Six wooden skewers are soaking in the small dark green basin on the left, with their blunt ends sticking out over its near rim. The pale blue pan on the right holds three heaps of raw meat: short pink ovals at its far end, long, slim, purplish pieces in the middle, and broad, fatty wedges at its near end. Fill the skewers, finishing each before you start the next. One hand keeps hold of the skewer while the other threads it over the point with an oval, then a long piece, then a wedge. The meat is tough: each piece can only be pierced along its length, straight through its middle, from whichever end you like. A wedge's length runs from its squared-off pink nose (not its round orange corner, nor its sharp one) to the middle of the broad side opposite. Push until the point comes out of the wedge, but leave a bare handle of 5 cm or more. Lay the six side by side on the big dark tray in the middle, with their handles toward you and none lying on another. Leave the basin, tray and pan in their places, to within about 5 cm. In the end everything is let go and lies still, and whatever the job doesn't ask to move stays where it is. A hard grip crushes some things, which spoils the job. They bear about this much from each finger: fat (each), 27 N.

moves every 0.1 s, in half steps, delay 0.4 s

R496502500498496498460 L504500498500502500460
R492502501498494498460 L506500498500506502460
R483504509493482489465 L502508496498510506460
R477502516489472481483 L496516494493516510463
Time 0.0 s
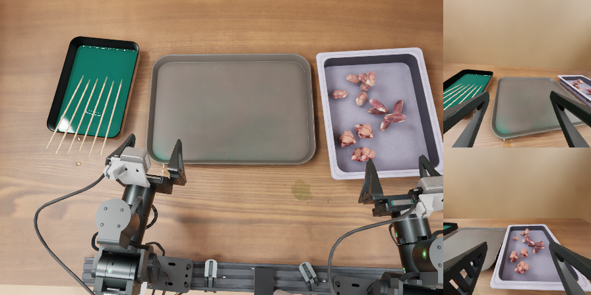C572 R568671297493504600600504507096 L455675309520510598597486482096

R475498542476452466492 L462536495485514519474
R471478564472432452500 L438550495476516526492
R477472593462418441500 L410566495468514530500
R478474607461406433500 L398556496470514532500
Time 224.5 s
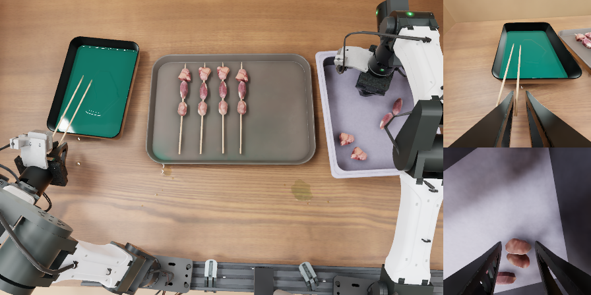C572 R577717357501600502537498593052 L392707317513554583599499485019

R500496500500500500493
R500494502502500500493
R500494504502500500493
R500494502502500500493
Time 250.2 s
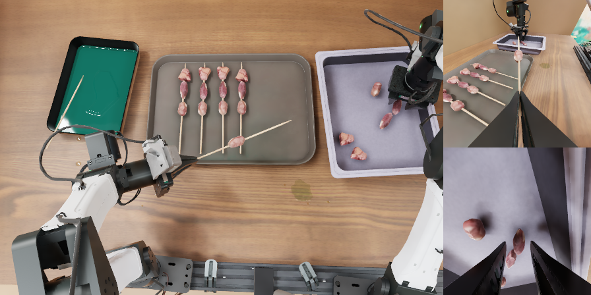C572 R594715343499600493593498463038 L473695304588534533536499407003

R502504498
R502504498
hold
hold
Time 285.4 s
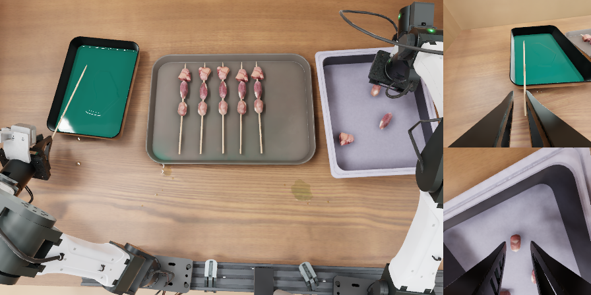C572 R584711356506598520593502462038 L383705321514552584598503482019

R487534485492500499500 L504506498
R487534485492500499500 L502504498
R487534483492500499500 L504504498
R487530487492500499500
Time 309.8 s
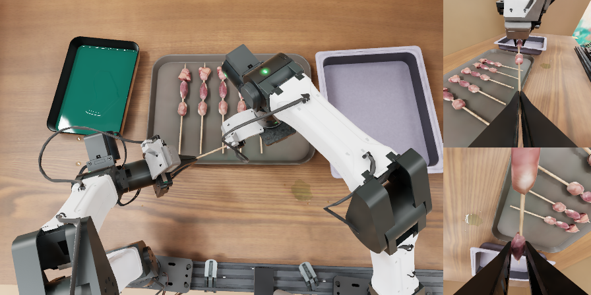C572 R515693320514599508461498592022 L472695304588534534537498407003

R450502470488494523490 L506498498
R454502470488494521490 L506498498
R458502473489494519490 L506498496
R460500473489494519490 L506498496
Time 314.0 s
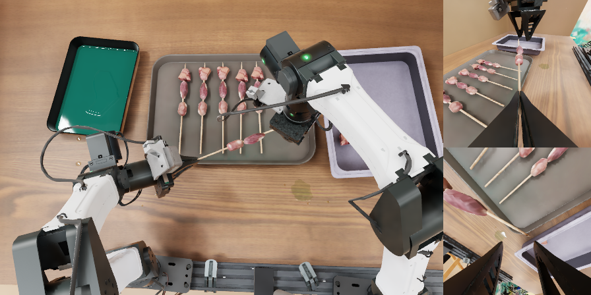C572 R527690318505600496568500574048 L473695304588533533536498407003

R562508507500666506500
R560510509500666506500
R562510509500664506500
R562512509500662506500
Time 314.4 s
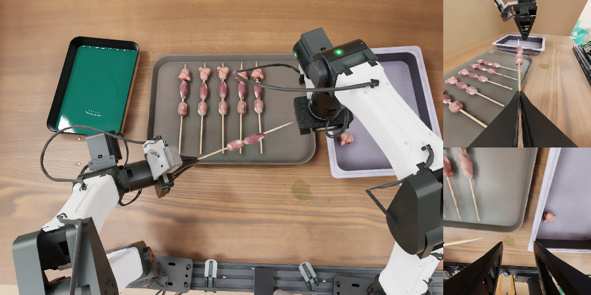C572 R539692319503600493600497502048 L473695304588533533536498407003

R560516509500648506500
R556522508500634506500
R536532507502590506500
R516540505502554506500
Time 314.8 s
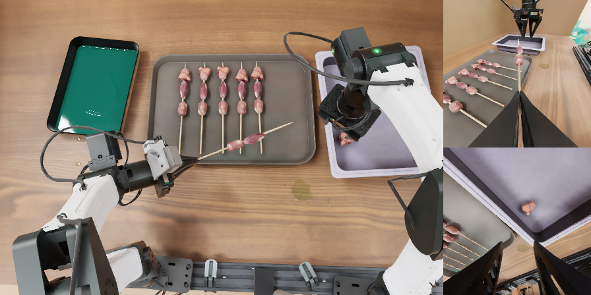C572 R551695321498600494570497429048 L473695304588533533536498407003

R502528502502526504500
R496514502500514504500
R494504504500508504500
R494502506502506504500
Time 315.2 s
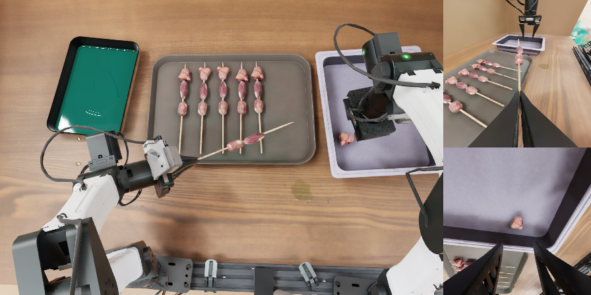C572 R562701322495600498515499401048 L473695304588533533536498407003

R494502506
R494502506
R494502502
R496502502
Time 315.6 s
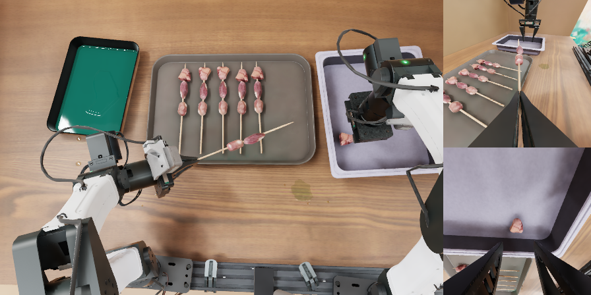C572 R561703322494600498512499401048 L473695304588533533536498407003

hold
hold
hold
hold
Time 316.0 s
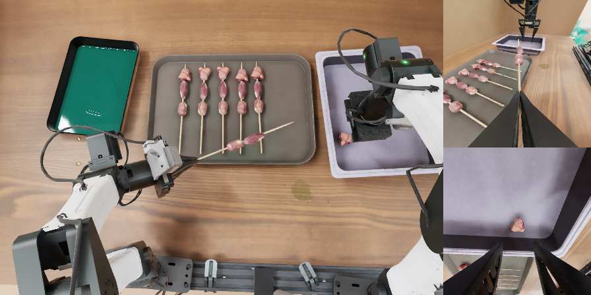C572 R561703323493600499510500401048 L473695304588533533536498407003

R500504500
R500504498
R502514498
R502522496498502500500
R500534496
R500546494
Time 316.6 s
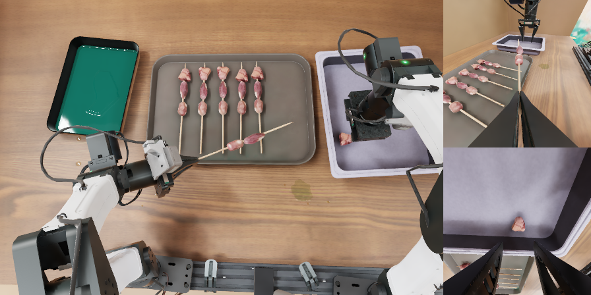C572 R561703323492600500509500400048 L473695304588533533536498407003

R500554494
R499562492492500499500
R499556492492500499500
R498548494492500499500
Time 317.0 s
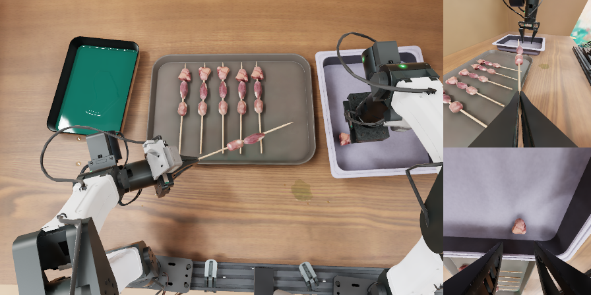C572 R561705323492600501509502400048 L473695304588533533536498407003

R498538496
R498534496
R500528494
R500522494
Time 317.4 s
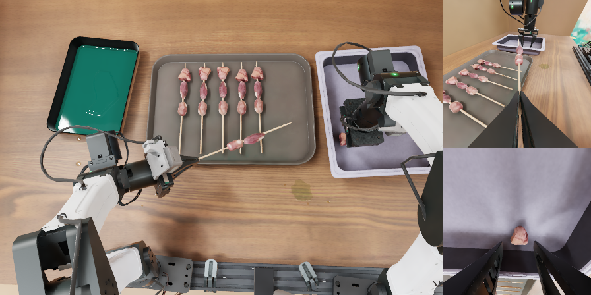C572 R560713323492600501509502400048 L473695304588533533536498407003

R500518494
R500516494
R500516494
R500516494
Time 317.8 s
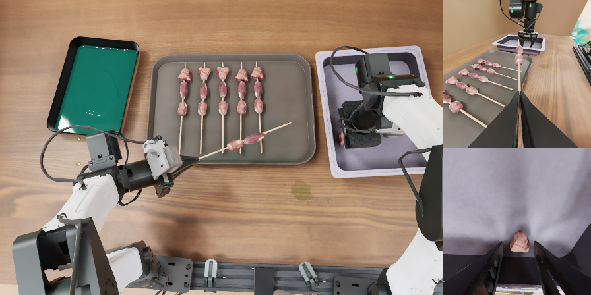C572 R560716323492600501508501400048 L473695304588533533536498407003

R500512496
R500506498
hold
hold
hold
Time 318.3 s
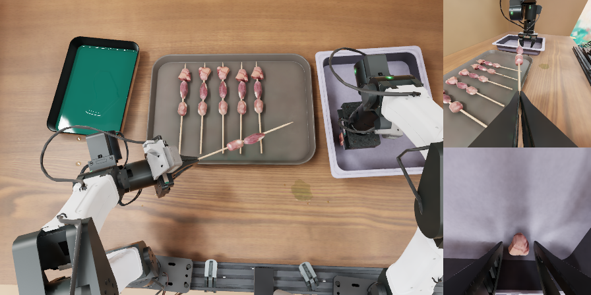C572 R560717323492600499508500400048 L473695304588533533536498407003

R500500500502500500495
R500500500502500500495
R500500500500500500493
R500498500500500500493
R500498502502500500493
R500498502502500500493
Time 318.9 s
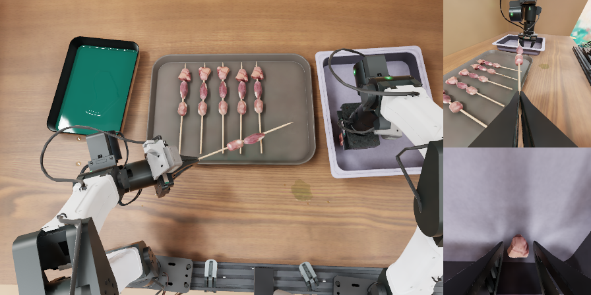C572 R560718323492600499508499400045 L473695304588533533536498407003

R500498500500500500493
R500498500500500500493
R500498500500500500493
R500498500500500500495
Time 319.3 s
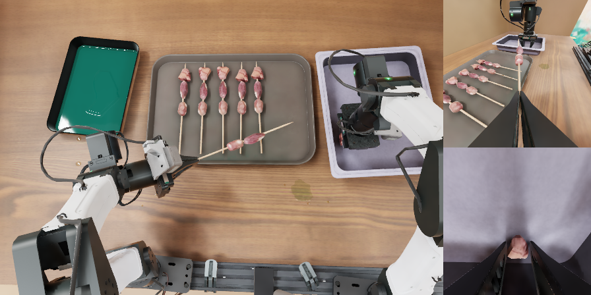C572 R560718322492600499508499400035 L473695304588533533536498407003

R500498500500500500495
R500492506502500500507
R499488514506500500500
R499470518508496499500
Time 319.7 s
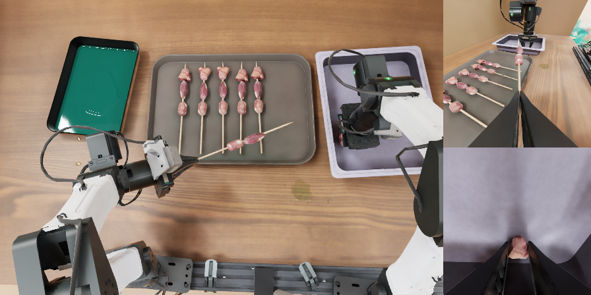C572 R560718323492600499508500400031 L473695304588533533536498407003

R500452520508492499500
R498428522510460499500
R496408528514428497500
R494404528516388497500
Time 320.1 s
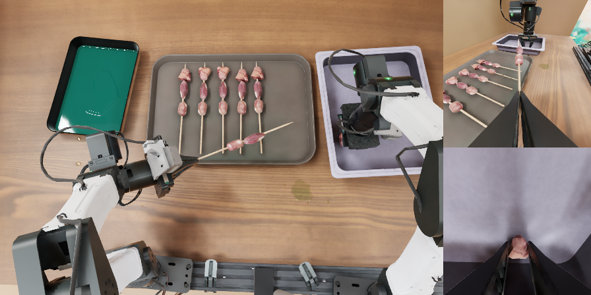C572 R560718323492600499508500400031 L473695304588533533536498407003

R490406525518360497500
R484418521516344497500
R483426517514338497500
R481434519514336497500
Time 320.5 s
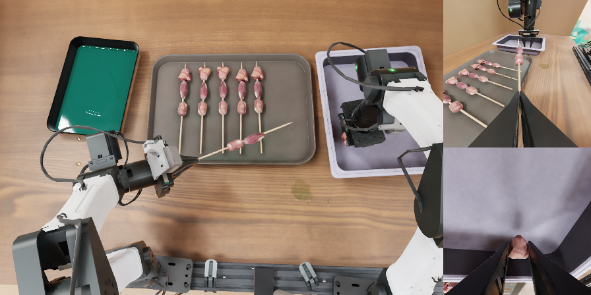C572 R561712322492600494526496403031 L473695304588533533536498407003

R481442519514336497500
R478452520514334497500
R476458520512334499500
R474462522510334499500
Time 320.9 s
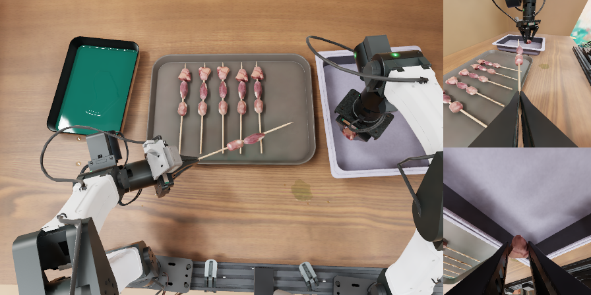C572 R558702321495599490582499443031 L473695304588533533536498407003

R472464524510334499500
R470470524510334499500
R468472522508334499500
R466472520506336498500
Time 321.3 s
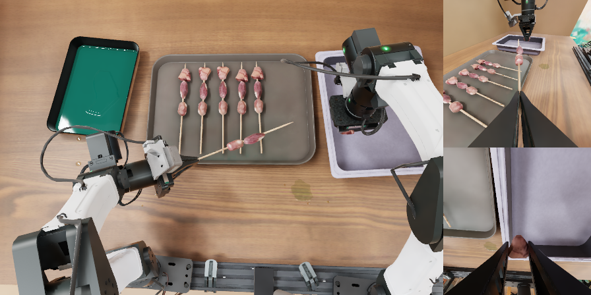C572 R555698322500600491599501517031 L473695304588533533536498407003

R464472521506336498500
R456474519506342498500
R450476518506350498500
R439482515504388498500
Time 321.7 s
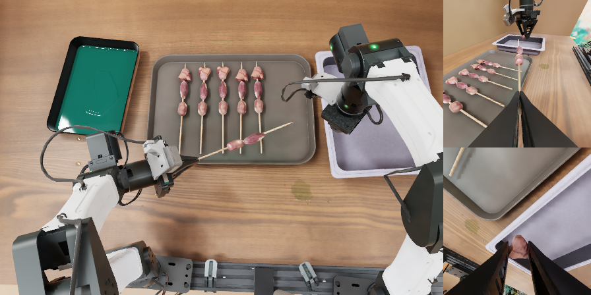C572 R551695323504600495558502581031 L473695304588533533536498407003

R431488513504424498500
R435494509502458498500
R445498506502478498500
R465496507502488500500
